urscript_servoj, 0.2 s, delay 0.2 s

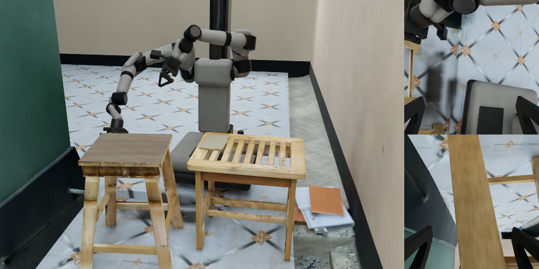R joints -64 57 -73 -76 -89 -26 -5, 544 -347 -172, 60 5 -80, -5 100 2, 79. L joints -100 17 -59 -78 75 64 -54, 393 -152 127, -20 -62 -76, -93 -13 35, 90. Camera 2079 452 510, -91 -23 -34, -24 97 0
servoj([-1.1114, 1.0026, -1.2670, -1.3237, -1.5518, -0.4518, -0.0852]) # right
rq_move(31) # right
servoj([-1.7458, 0.2910, -1.0254, -1.3592, 1.3111, 1.1149, -0.9388]) # left
rq_move(0) # left

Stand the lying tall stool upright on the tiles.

servoj([-1.1109, 1.0042, -1.2732, -1.3189, -1.5509, -0.4584, -0.0986]) # right
rq_move(29) # right
